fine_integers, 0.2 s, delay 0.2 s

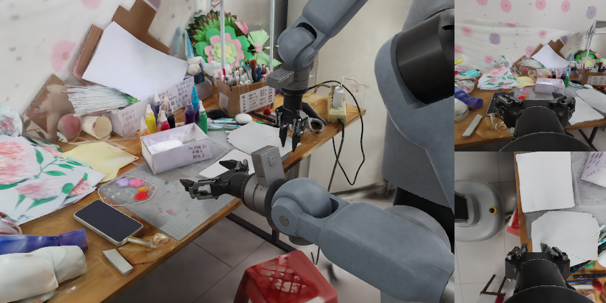R 451 -186 17, 0 0 -100, 100 -7 0, 34. L 419 203 148, 95 -15 -27, -16 -99 0, 103. Camera -176 793 727, 56 -63 -54, -75 -66 0
45137,-18613,1657,22931,21437,11,3425,41922,20274,14762,24253,-1906,18316,10320

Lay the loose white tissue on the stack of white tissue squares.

45022,-18584,542,22903,21453,-9,3372,41922,20274,14762,24253,-1906,18316,10320
